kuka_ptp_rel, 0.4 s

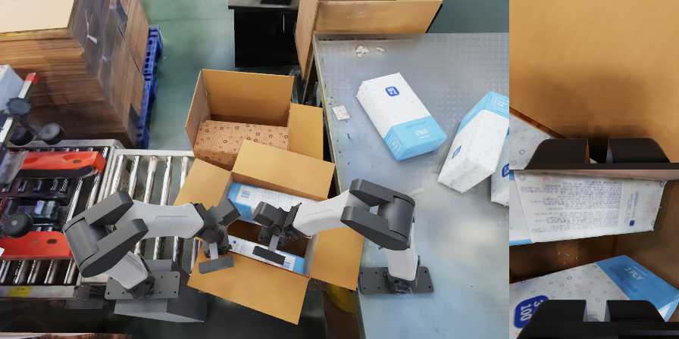R joints 66 118 54 -6 7 -96, 219 -17 258, 25 26 -93, 28 90 33, 0. L joints -56 93 34 -24 6 114, 165 148 277, -1 -15 -99, -17 97 -15, 0. Camera -122 46 1212, 48 -1 -88, -2 -100 0

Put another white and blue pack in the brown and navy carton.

R: PTP_REL {A1 -0.04, A2 9.22, A3 0.06, A4 9.41, A5 0.07, A6 -0.15}
